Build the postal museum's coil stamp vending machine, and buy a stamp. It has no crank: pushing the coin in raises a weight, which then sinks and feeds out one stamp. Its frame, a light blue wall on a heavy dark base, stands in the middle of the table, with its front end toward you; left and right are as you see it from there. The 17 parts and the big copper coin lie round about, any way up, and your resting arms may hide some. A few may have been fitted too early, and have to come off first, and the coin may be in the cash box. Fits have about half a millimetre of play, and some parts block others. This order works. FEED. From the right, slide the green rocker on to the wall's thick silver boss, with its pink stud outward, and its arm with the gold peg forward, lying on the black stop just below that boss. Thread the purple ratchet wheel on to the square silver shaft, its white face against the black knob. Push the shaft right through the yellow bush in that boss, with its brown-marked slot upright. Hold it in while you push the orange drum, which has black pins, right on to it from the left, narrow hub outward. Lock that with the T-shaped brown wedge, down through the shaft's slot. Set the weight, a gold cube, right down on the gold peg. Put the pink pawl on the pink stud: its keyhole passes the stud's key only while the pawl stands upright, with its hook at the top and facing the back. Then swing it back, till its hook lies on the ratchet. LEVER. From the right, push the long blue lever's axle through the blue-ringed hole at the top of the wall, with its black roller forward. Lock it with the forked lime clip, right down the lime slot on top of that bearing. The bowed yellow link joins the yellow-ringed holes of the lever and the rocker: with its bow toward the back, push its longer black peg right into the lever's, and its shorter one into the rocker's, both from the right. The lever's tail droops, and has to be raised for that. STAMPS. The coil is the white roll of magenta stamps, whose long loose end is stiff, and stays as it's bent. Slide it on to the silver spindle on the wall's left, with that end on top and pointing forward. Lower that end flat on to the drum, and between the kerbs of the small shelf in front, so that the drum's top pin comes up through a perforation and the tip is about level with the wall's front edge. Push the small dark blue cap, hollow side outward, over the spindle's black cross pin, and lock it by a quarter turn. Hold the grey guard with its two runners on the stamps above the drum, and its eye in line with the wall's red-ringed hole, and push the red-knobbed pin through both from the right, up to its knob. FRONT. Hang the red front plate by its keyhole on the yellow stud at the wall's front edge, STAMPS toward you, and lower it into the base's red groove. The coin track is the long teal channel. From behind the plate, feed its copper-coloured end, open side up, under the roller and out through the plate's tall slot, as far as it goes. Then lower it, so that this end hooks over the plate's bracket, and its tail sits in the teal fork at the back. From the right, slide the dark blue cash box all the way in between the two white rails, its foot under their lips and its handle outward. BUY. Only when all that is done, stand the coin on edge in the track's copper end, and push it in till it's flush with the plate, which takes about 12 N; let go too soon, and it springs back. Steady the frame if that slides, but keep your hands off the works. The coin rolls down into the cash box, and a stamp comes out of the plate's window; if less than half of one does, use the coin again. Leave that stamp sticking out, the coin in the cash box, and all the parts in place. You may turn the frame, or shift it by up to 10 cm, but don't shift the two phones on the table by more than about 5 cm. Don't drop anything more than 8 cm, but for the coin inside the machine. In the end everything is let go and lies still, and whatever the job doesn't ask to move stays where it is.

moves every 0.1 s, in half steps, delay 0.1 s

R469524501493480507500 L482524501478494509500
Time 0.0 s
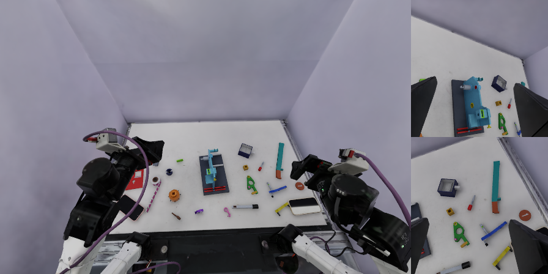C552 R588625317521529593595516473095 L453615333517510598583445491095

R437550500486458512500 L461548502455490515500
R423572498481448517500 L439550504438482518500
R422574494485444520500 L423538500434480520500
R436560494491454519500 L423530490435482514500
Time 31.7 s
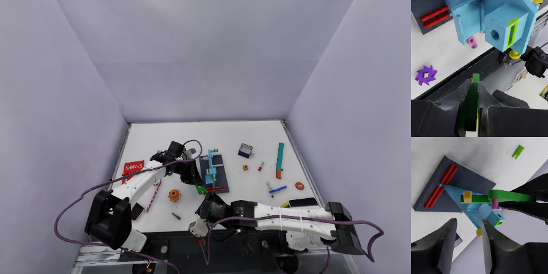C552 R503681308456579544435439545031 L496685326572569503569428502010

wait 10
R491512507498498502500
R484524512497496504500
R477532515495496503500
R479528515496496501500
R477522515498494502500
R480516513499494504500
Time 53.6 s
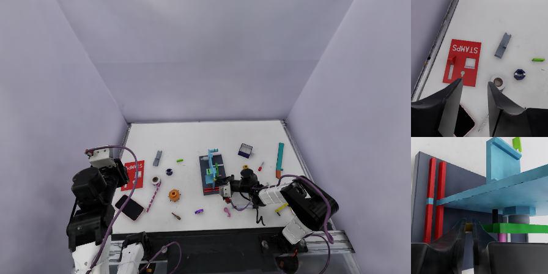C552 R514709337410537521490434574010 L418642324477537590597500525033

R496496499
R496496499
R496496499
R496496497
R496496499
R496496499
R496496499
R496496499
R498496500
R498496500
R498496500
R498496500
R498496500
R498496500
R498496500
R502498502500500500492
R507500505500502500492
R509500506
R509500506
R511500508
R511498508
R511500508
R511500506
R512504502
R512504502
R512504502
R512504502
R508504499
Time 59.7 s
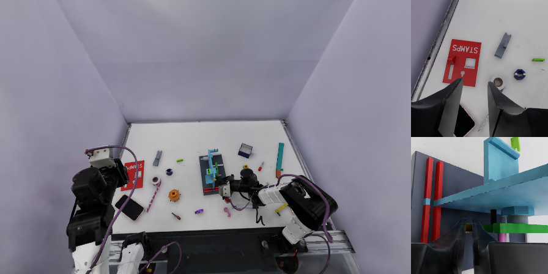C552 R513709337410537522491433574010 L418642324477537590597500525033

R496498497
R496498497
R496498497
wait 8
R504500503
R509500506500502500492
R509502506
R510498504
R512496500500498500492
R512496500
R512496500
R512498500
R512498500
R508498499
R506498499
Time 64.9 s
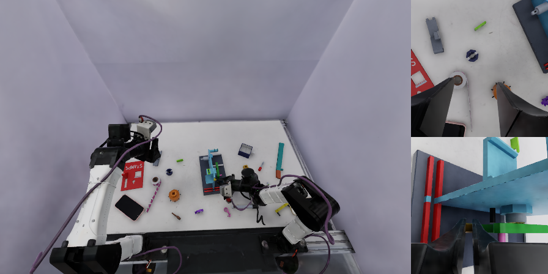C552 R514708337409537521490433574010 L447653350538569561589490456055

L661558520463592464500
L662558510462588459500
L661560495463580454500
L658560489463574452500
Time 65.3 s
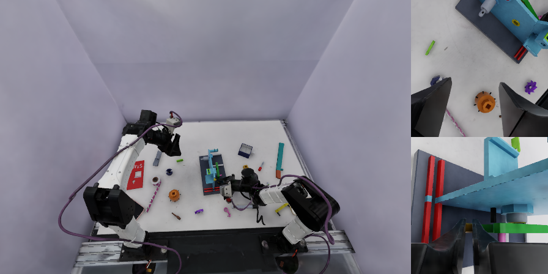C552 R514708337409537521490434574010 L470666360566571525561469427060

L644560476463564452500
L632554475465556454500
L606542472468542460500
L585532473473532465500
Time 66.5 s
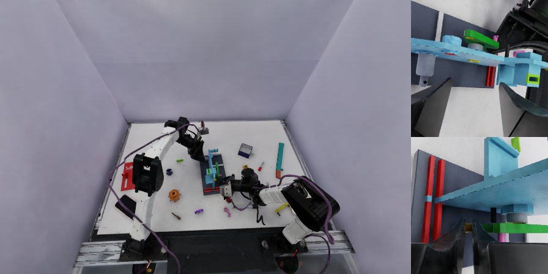C552 R514708337409537521490434574010 L500685359583551479517441421060

L501486492495500495500
L499502494
L498506498
L498508500
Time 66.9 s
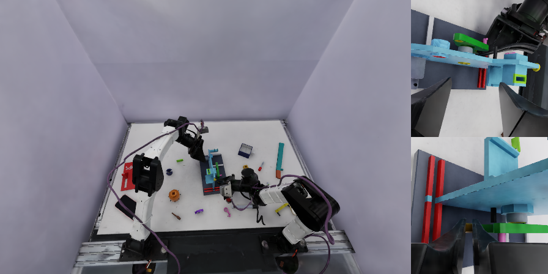C552 R514708337409537521490434574010 L500682358585548477514438423060

L498508500
L498508500
L498508500
L498508500
L500508500
L500506500
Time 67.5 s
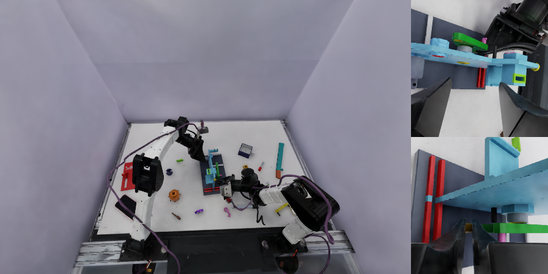C552 R514708337409537521490434574010 L500683358585548477514438423060

L500504502
L499504504
L499502504
hold
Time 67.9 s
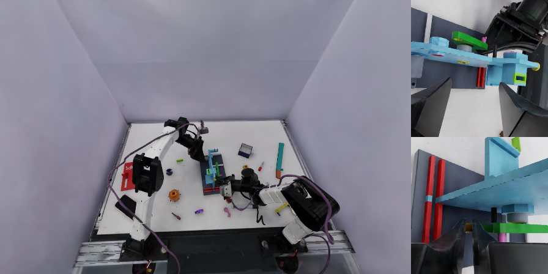C552 R514709337409537520490434574010 L500683357585548477514437423060

R499502504
R501504508
R501504508
R499498508
R495490507506500503491
R495488507506498503491
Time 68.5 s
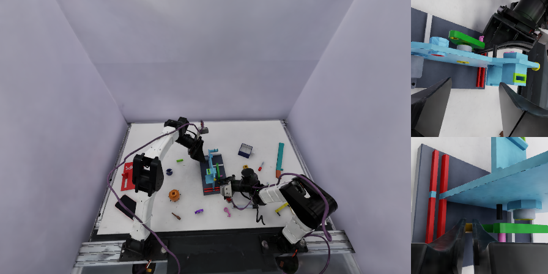C552 R515711337410538520489435576010 L500683357585548477514437423060

R495488507506500503491
R495488507506500503491
R495490505
R497492506
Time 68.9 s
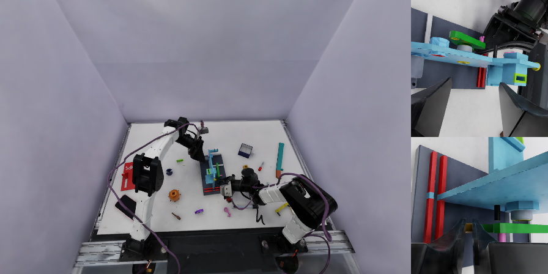C552 R515710337409537520490435575010 L500683358585548477514437423060

R497496504
hold
hold
hold
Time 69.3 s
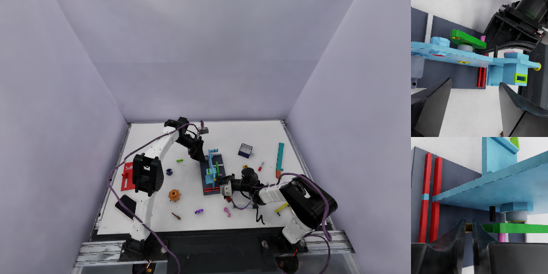C552 R515709338409536521490433574010 L500683358585548477514438423060

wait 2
R497502495
R491500492500498500491
R491500492
R491500492
R489500492
R489500492
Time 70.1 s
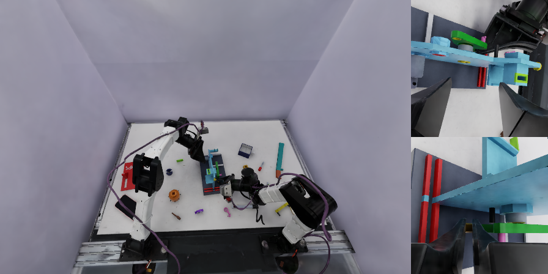C552 R514709338409536521490433573010 L500683358584548477515438423060

R493502495
R494502497
R495502495
R497502495
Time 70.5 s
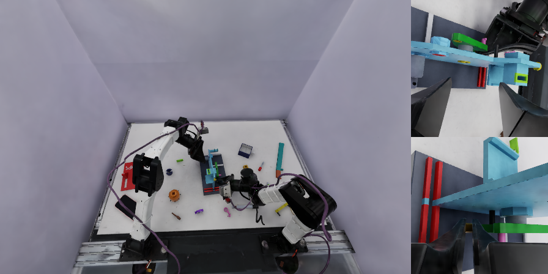C552 R513709338409536521490432573010 L500683358584548477515438423060

R497500495
R497502495
R497502495
R497500495
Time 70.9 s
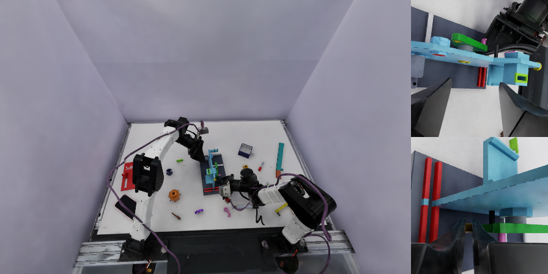C552 R513709338409536521490432573010 L500683358584548477515438423060

R499502496
R499502496
R499502496
R499502496
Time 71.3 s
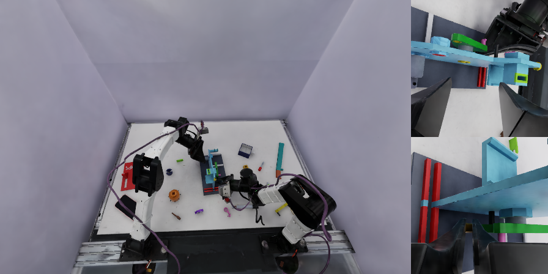C552 R513708338409536522491432573010 L500683358584548477515438423060

R501502496
R501502496
R501502496
R501502496
R501502496
R501502496
R501502496
R501502496
R501502496
R501502496
R501502496
R501502496
R501502496
R496504497
R492506499
R488506498
R482504497
R486504498
R492506499
R494506499
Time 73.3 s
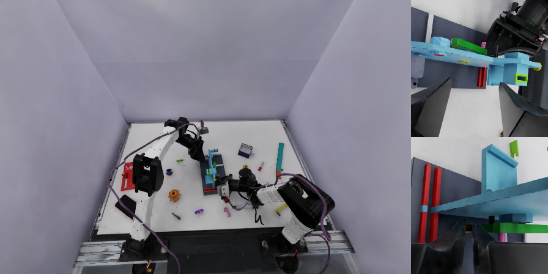C552 R511708338409536521490433573010 L500683358584548477515438423060

R496506499
R496506499
R496504499
R496506499
R498504500
R500504500
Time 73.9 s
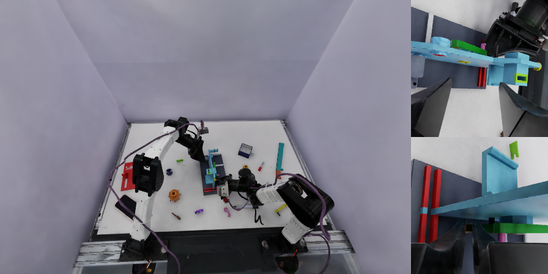C552 R511708337409536521490433573010 L500683358584548477515438423060

R500504500
R502502502
R505502505
R505502505500502500518
R505502505500502500518
R505502505500502500517
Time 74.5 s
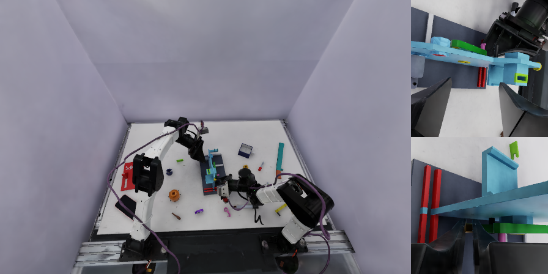C552 R511709337409536520490433573018 L500683358584548477515438423060

R507498509
R508496511502506500500
R508496511502506500500
R508496511502506500500
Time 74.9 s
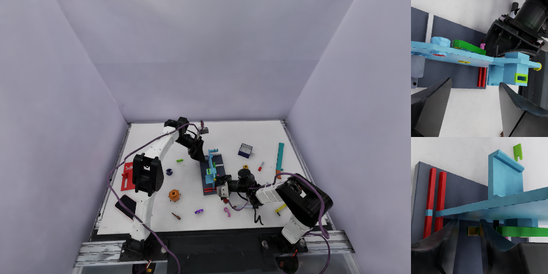C552 R510709336409536519489434574027 L500683358584548477515438423060

R506496511
R505496509
R512496502502502498500
R519494497500500498500
R532490493
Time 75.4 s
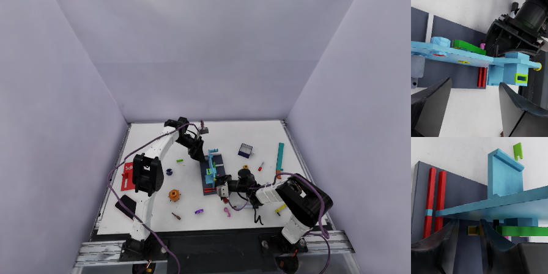C552 R511709337409536519489434574027 L500683358584548477515438423060

R543486487
R549478486502498500500
R553476484504496501500
R537482486504496501500
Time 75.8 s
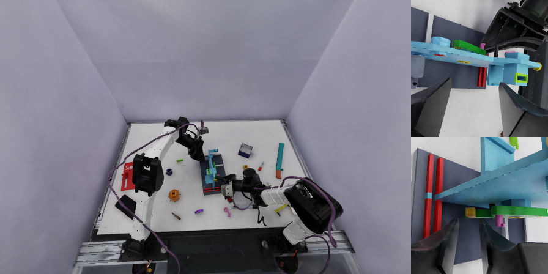C552 R517707337409536522492434575027 L500683358584548477515438423060

R521494485502494498500
R505504483500492498500
R501508484500492498500
R500504486500492498500
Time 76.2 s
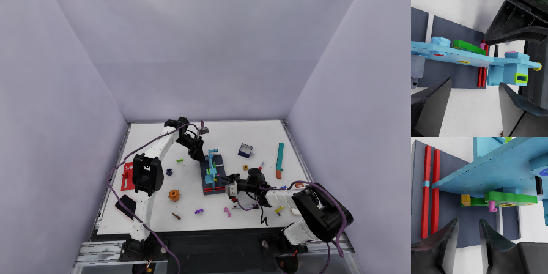C552 R520705337410536523493433574027 L500683358584548477515438423060

R500504488500492498500
R502504490500494498500
R501500494
hold
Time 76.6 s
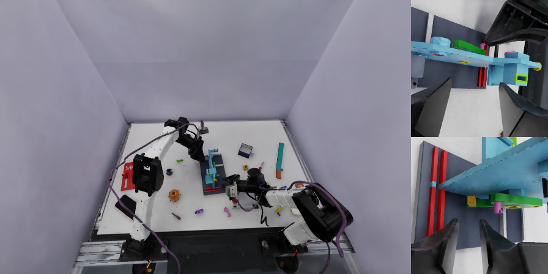C552 R520706335409537521490434574027 L500683358584548477515438423060

hold
hold
hold
hold
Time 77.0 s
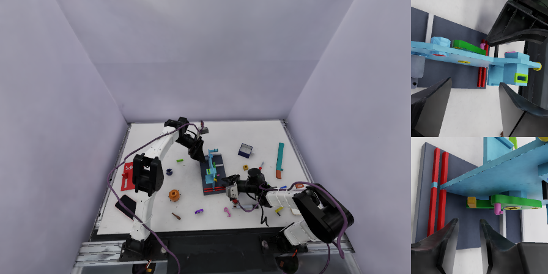C552 R520705335409536520490433573027 L500683358584548477515438423060

R527508486493498495500
R553516472484494487500
R568516466478494484507
R569516460473492481507
R562512453468490483509
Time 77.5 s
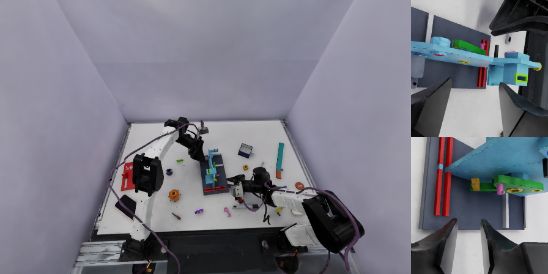C552 R528705334411541520488436576031 L500683358584548477515438423060

R558502453466490484500
R557488448466492486507
R556482440463492488500
R562482429459496489506
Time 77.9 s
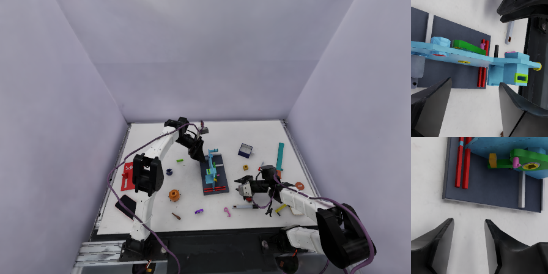C552 R538704330414550514483447583039 L500683358584548477515438423060

R565482423457500489500
R578488417452508484500
R585492412449512480500
R601508413442518472500
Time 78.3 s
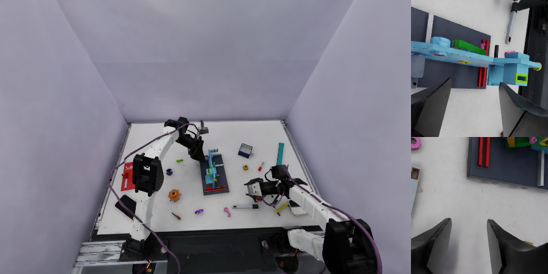C552 R550701323418557510485462591044 L500683358584548477515438423060

R614522411437524466500
R602532421440524468500
R584536432446524473500
R532540440458510483500
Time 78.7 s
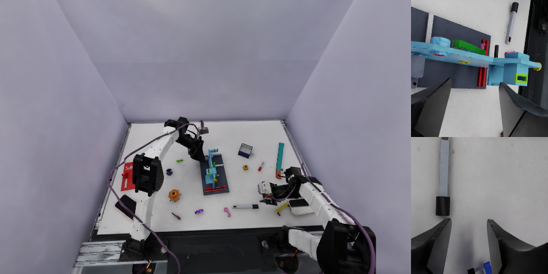C552 R566704315427568508497485599044 L500683358584548477515438423060

R494542448469498489500
R482534459477494494500
R487524470481496495500
R498512486486502496500
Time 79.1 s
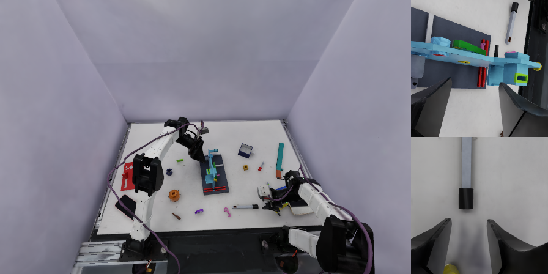C552 R567708309431572501498496600044 L500683358584548477515438423060

R500510488488502496500
R500508488488500496500
R498508486488500498500
R498508486488500498500
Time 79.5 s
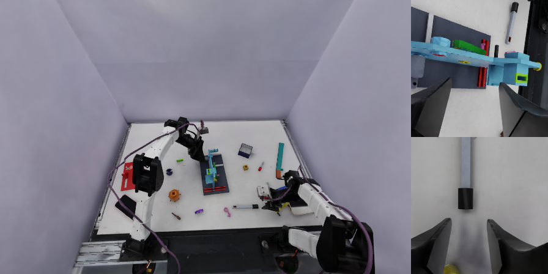C552 R567709309431573501499497600044 L500683358584548477515438423060

R500504488492500499500
R500502490
R499500492
R499500494
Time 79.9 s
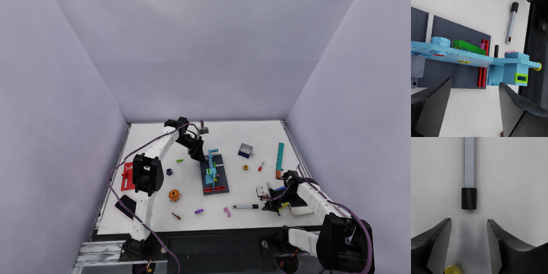C552 R567710309432573499499500600044 L500683358584548477515438423060

R499500496
hold
hold
hold
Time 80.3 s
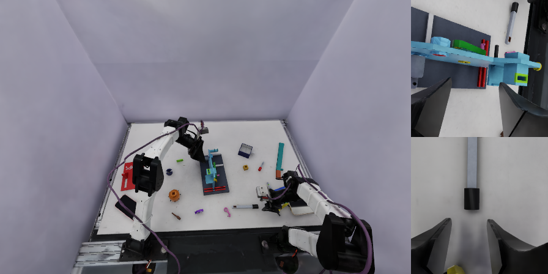C552 R567710308432573498499501600044 L500683358584548477515438423060

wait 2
R489512504
R483524507504500501500
R482524509
R484524512
R485520516504504501500
